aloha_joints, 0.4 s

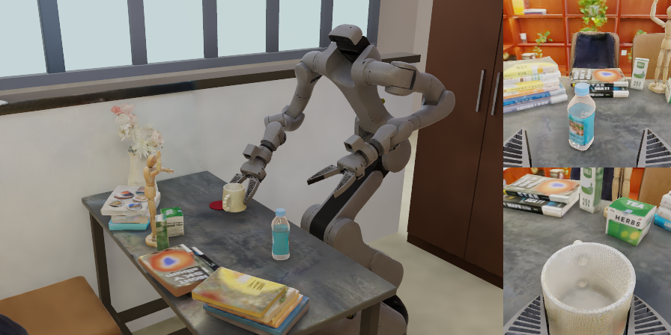R joints -68 -35 -20 -140 43 -50 -31, 473 -71 71, 76 28 -58, 34 -94 1, 90. L joints 127 -4 -9 -163 -6 17 -6, 340 268 199, 93 1 -37, 2 -100 0, 119. Camera 1450 1490 868, -52 -78 -34, -83 56 0
[2.216, -0.075, -0.163, -2.838, -0.105, 0.301, -0.110, 0.99, -1.184, -0.612, -0.349, -2.449, 0.757, -0.870, -0.540, 0.75]

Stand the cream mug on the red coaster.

[2.216, -0.075, -0.163, -2.838, -0.105, 0.301, -0.110, 0.99, -1.294, -0.669, -0.196, -2.466, 0.796, -0.827, -0.487, 0.70]
